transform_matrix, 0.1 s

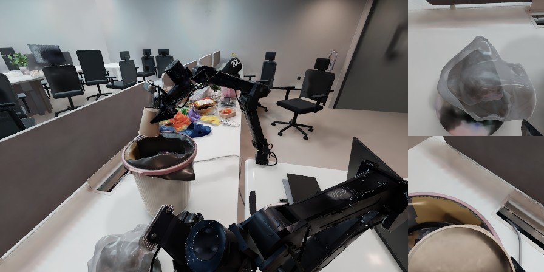R 454 -6 352, 63 52 -58, 63 -77 -1, 62. L 280 361 222, 87 -10 -49, -11 -99 1, 87. Camera 148 523 599, 18 -86 -49, -98 -21 0
right matrix: 0.452 0.633 0.628 0.454 0.355 -0.774 0.524 -0.006 0.818 -0.014 -0.575 0.352; gripper: 0.062
left matrix: 0.483 -0.108 0.869 0.280 -0.042 -0.994 -0.100 0.361 0.874 0.012 -0.485 0.222; gripper: 0.087

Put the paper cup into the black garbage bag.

right matrix: 0.462 0.656 0.597 0.454 0.399 -0.755 0.520 0.017 0.792 -0.002 -0.611 0.334; gripper: 0.059
left matrix: 0.483 -0.107 0.869 0.280 -0.042 -0.994 -0.099 0.361 0.874 0.011 -0.485 0.222; gripper: 0.088
